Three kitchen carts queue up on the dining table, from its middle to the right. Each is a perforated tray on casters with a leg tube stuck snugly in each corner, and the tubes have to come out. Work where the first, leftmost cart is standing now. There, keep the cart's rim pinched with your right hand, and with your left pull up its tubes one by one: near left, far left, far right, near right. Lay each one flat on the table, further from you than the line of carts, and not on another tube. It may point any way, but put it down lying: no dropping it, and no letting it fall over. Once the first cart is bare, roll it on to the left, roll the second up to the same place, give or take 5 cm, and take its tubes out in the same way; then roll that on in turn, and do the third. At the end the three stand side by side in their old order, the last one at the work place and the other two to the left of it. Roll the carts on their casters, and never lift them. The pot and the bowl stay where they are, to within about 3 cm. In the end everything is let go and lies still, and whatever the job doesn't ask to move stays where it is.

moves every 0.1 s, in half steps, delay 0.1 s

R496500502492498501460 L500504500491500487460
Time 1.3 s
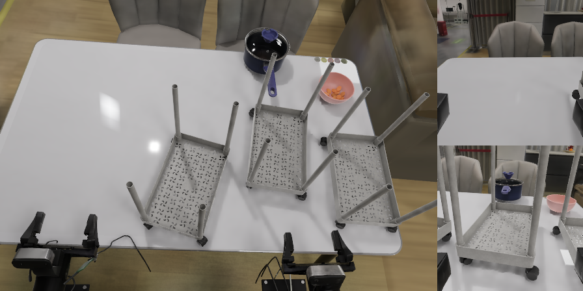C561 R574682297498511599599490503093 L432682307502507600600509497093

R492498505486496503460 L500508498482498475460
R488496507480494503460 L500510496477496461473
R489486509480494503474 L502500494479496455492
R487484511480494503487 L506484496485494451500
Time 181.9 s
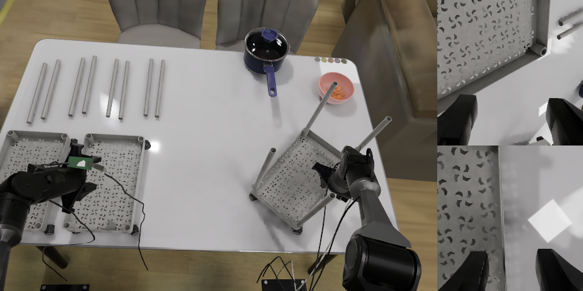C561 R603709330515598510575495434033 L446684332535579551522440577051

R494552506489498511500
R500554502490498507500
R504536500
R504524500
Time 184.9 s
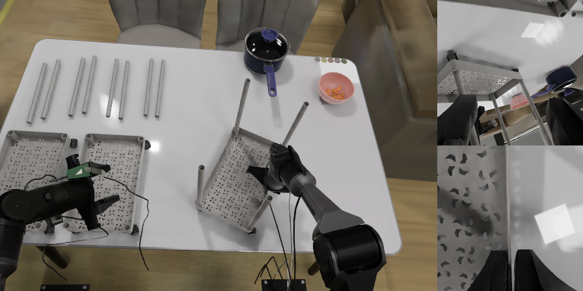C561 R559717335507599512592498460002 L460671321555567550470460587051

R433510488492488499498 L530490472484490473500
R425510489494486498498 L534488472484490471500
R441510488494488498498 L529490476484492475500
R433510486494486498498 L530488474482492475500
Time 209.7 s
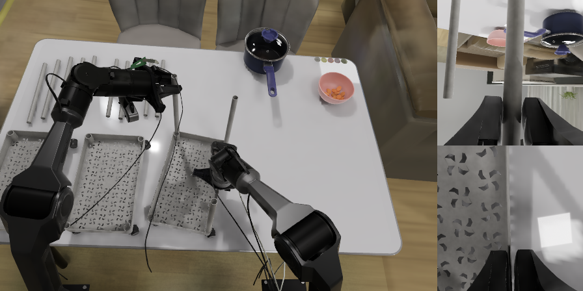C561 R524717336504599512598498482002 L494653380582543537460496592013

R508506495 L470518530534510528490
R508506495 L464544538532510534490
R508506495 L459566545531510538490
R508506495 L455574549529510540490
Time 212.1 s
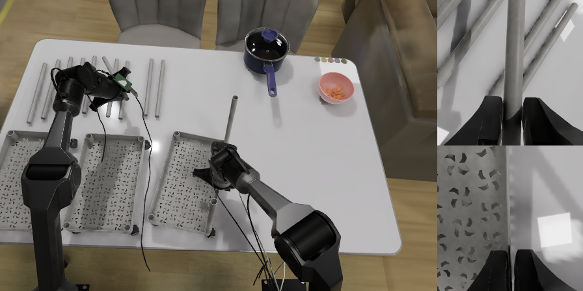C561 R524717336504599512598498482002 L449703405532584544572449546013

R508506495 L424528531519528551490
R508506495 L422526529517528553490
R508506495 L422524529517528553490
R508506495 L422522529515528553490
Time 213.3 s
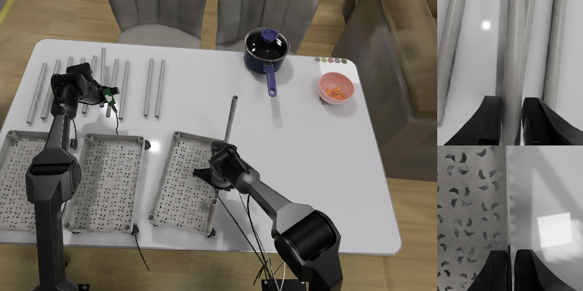C561 R524717336504599512598498482002 L427718410508590544599487508013

R508506495 L459490515510510527490
R508506495 L457490517510510525490
R508506495 L457490519512510525490
R508506495 L463488516512508523490
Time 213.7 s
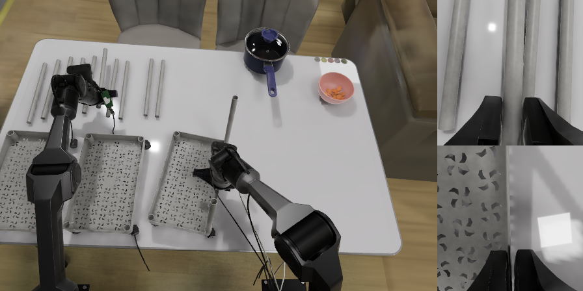C561 R524717336504599512598498482002 L425720410505590544600494502013

R508506495 L469484514509504519490
R508506495 L475482514509502515490
R508506495 L475480514509500513490
R508506495 L477480512509500513490
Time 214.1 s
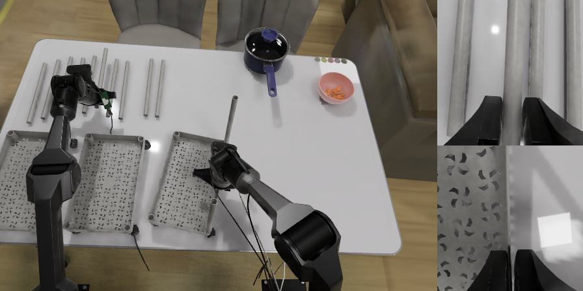C561 R524717336504599512598498482002 L423721411503589545600497499013

R508506495 L477482510509500513490
R508506495 L481484509507500512490
R508506495 L487482509507500508490
R508506495 L492482507506500504490
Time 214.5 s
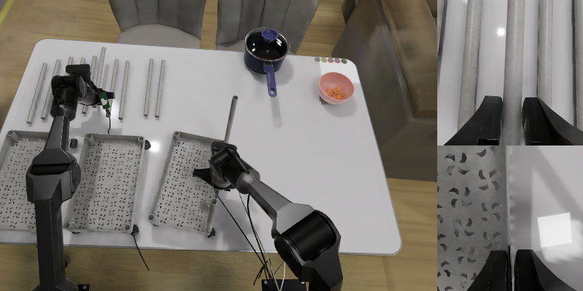C561 R524717336504599512598498482002 L421720411499589546600501499013

R508506495 L496490504
R508506495 L498494502
R508506495
R508506495
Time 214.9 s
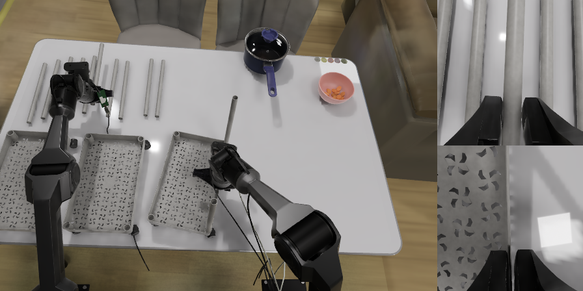C561 R524717336504599512598498482002 L420719412498588548600502499013

R508506495
R508506495
R508506495
R508506495 L500522498496500500490
R508506495 L500546494490500501490
R508506495 L501560492488500499490
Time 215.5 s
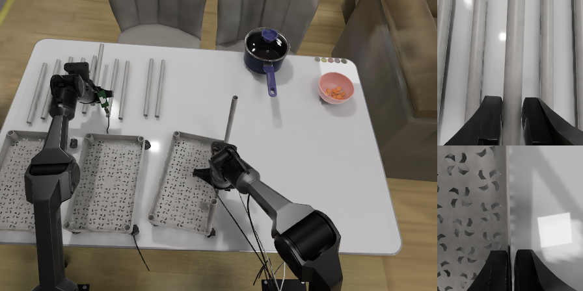C561 R524717336504599512598498482002 L420719412498588548600503499013

R508506495 L501570490486500499490
R508506495 L501558488488500499490
R508506495 L501540490490500499490
R508506495 L501524492492500501490
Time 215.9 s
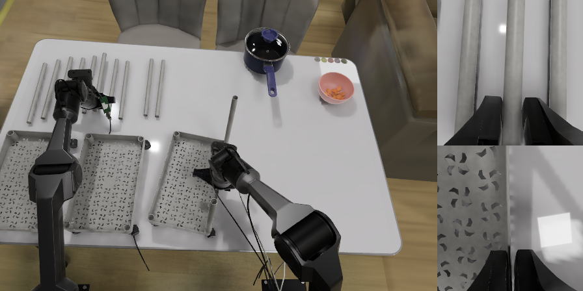C561 R524717336504599512598498482002 L420727411498590544600502499013

R508506495 L502518494
R508506495 L503516492494500500514
R508506495 L503514492494500498509
R508506495 L503516492494500498506
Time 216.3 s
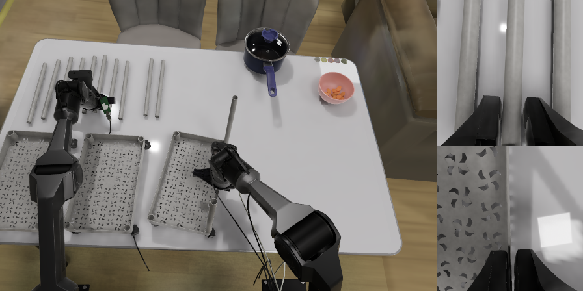C561 R524717336504599512598498482002 L420728411498590543600503499019

R508506495 L503514492
R508506495 L503512492
R508506495 L504510494
R508506495 L501500492500500500500
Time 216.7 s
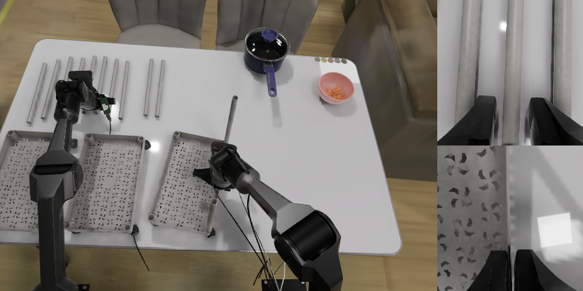C561 R524717336504599512598498482002 L420729411498591542600503499022

R508506495 L501490492
R508506495 L501470488510500499500
R508506495 L501456486516500499500
R508506495 L520444493517492489500
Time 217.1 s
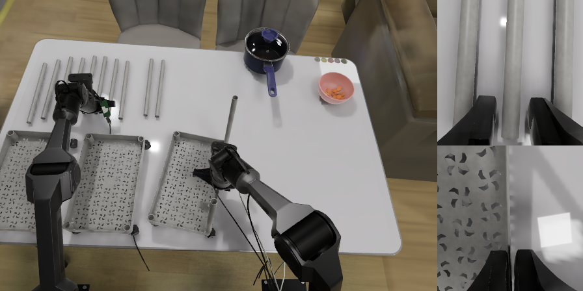C561 R524717336504599512598498482002 L420728407498591541600503499022

R508506495 L538438502516482475500
R508506495 L560446502510474463511
R508506495 L576456501505472456511
R508506495 L590464498501474454517
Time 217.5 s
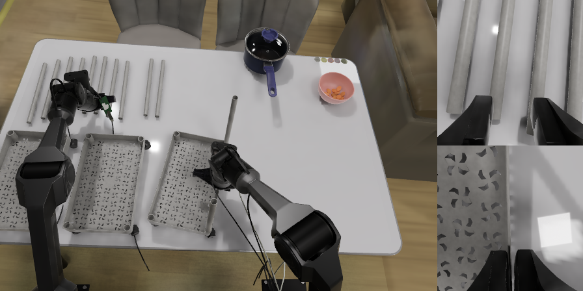C561 R524717336504599512598498482002 L425721406504589546599491509029

R508506495 L598470494497474452512
R508506495 L572478493498482466505
R508506495 L571478489496484466508
R508506495 L577476487494482462508
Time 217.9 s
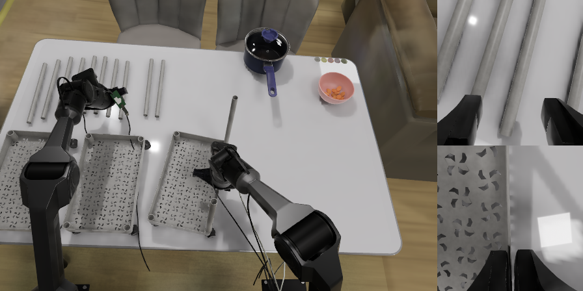C561 R524717336504599512598498482002 L438717406515587547593472522045

R508506495 L563478490494484468500
R508506495 L571474485492484464500
R508506495 L579472483489482461500
R508506495 L563478486492486468500
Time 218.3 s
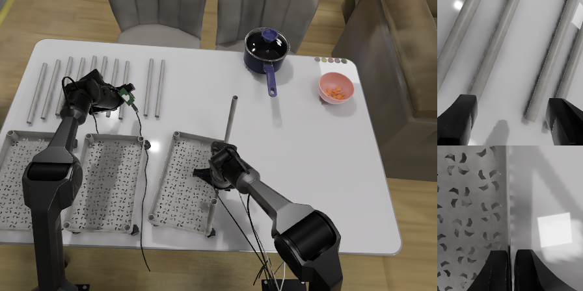C561 R524717336504599512598498482002 L448714404524586545585459532050

R508506495 L571474481490484467500
R508506495 L579470479487482461500
R508506495 L589464474483480455500
R508506495 L594460470481480451500
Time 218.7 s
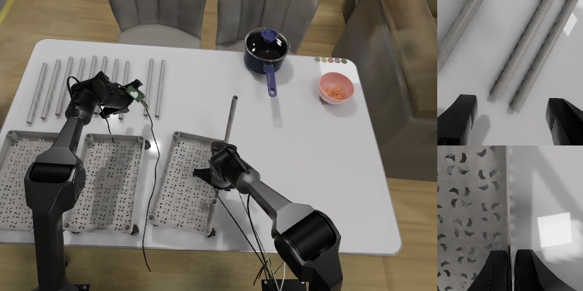C561 R524717336504599512598498482002 L458710402534583544574448543050

R508506495 L594458468479480451500
R508506495 L594456466477480451500
R508506495 L594454464475480452500
R508506495 L592454462475482452500
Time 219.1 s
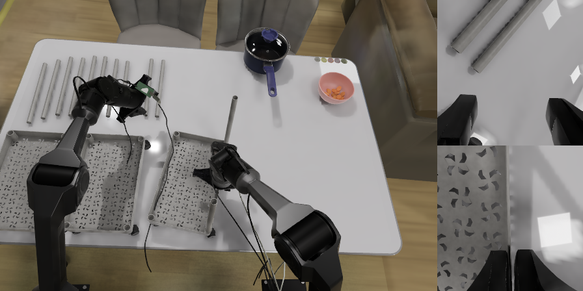C561 R524717336504599512598498482002 L472703398547578541554438557050

R508506495 L592452460473482452500
R508506495 L590450460471484450500
R508506495 L589448456469484450500
R508506495 L587448454467486450500
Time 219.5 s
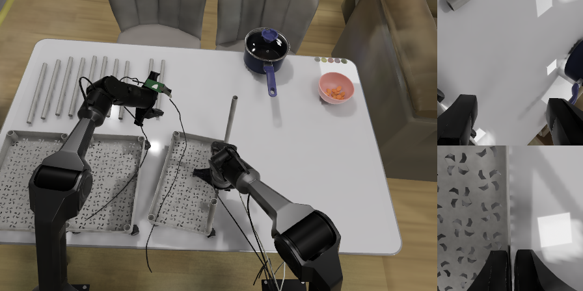C561 R524717336504599512598498482002 L484695394558572538533436569050

R508506495 L587446452465486452500
R508506495 L587444450465488452500
R508506495 L587442446463490452500
R508506495 L585440444461492450500
